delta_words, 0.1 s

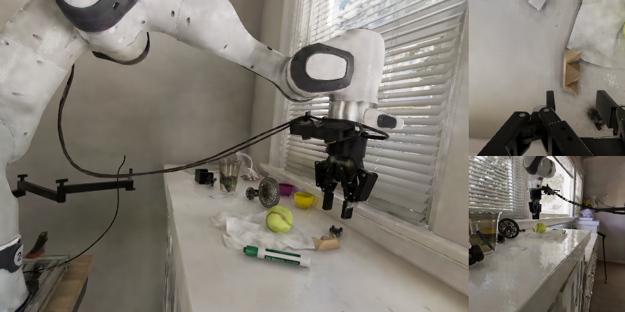R 227 160 515, 0 100 0, -40 -1 91, 48. Camera 246, 1 13 99, 100 -9 0

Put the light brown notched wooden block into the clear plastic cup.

R down 4 away 1 tipaway 0 close 1
